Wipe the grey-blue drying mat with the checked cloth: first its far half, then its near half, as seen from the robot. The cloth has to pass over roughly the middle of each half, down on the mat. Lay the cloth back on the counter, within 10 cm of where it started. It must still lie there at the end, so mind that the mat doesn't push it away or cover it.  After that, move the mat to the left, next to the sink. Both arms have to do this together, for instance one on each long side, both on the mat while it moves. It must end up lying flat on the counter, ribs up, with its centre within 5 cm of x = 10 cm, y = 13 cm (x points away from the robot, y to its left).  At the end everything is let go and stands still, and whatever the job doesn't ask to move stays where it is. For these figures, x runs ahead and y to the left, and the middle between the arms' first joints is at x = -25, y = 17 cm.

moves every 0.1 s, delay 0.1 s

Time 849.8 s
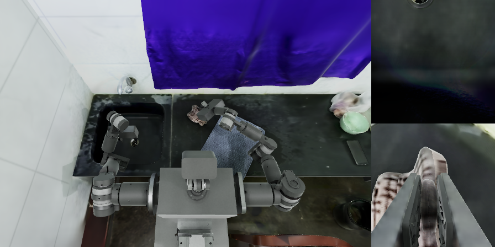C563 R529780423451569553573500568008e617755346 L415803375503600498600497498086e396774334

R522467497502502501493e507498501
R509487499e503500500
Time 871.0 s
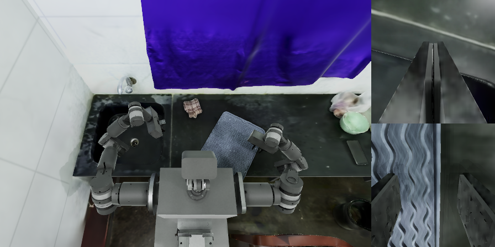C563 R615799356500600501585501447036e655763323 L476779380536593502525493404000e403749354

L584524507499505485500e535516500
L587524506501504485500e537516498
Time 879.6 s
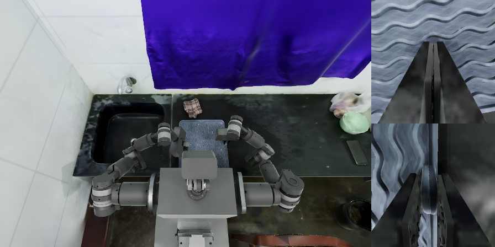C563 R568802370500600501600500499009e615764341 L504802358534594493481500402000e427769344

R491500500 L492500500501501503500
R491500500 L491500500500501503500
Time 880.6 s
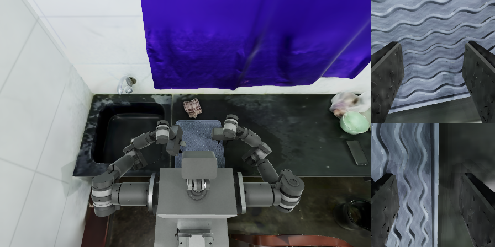C563 R563800370500600500600500499039e611762343 L499797358528596494480500402039e429766346

R504489499 L498491495
R504486499 L498490494
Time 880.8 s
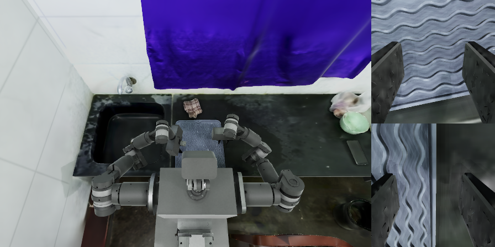C563 R564798369500600500600500499039e611761343 L499796358529596494480499402039e429766346

R502491499 L499494497e497493505
R502492499 L499494497e496492505
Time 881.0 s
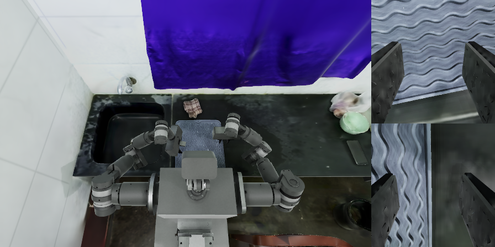C563 R564796369500600500600500499039e611760344 L499794357529595494480499402039e429765347

R503488498 L497491495
R504486499 L498490494
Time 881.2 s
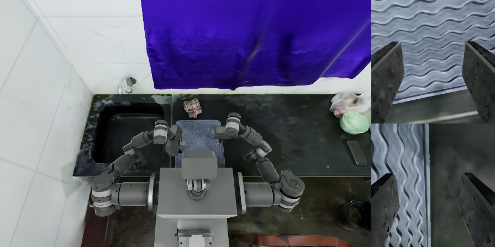C563 R565793369500600500600500499039e611759345 L499792356529595493480499402039e429764348

R503491499 L499494497
R503492499 L498494497
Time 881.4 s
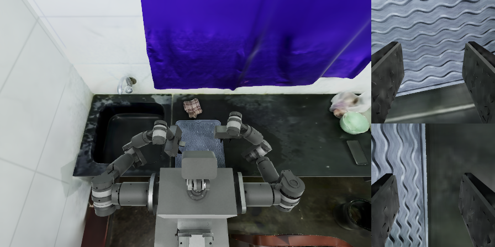C563 R566792369500600500600500499039e610758345 L498791355529596494480499402039e429763348

R503488499 L498491495
R504486499 L498489494e498490506
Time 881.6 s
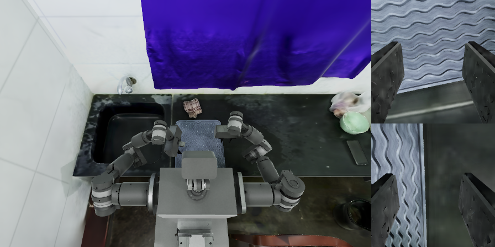C563 R566790368500600500600500499039e610757345 L498789354529596494480499402039e429762349

R502492499 L499493496e496491506
R501497499e505494503 L499498500
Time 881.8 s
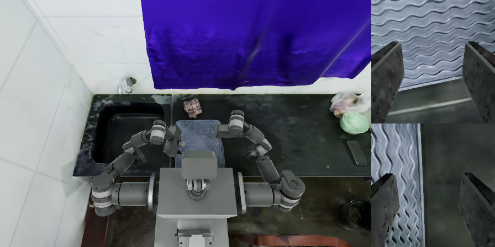C563 R567787368499600500600501499039e610756346 L498787353529595494480500402039e429761349

Re505495502
hold
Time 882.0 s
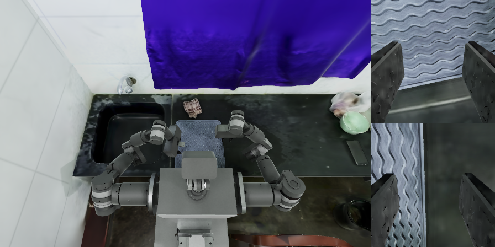C563 R567786368499600500600501499039e611755347 L498786353529595494480500402039e428760350

hold
hold
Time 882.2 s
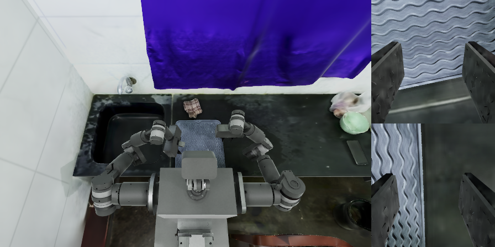C563 R567786368499600500600501499039e611755347 L498786353529595494480500402039e428760350

hold
hold
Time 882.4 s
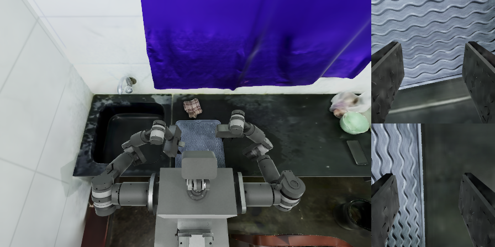C563 R567786368499600500600501499039e611755347 L498786353529595494480500402039e428760350

hold
hold
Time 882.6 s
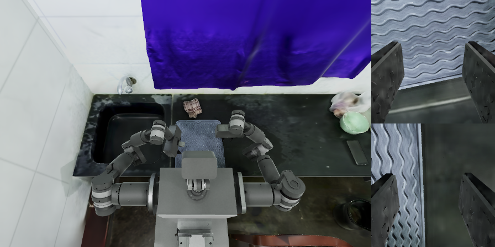C563 R567786368499600500600501499039e611755347 L498786353529595494480500402039e428760350

hold
hold
